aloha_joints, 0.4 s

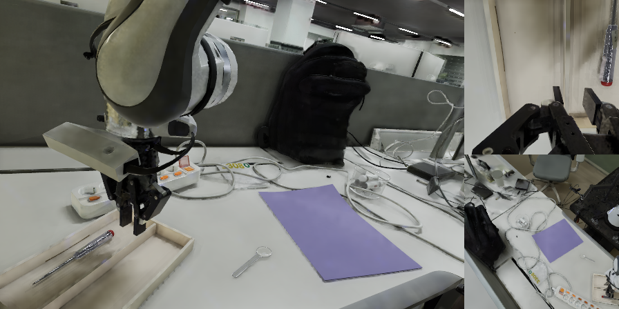R joints 13 28 13 -127 -16 154 96, 477 250 63, 0 -2 -100, 84 55 -1, 30. Camera 75 327 366, 80 -49 -36, -45 -87 18
[0.230, 0.490, 0.233, -2.223, -0.281, 2.695, 1.673, 0.34]

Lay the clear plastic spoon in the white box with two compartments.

[-0.018, 0.242, 0.224, -2.647, -0.172, 2.888, 1.482, 0.34]
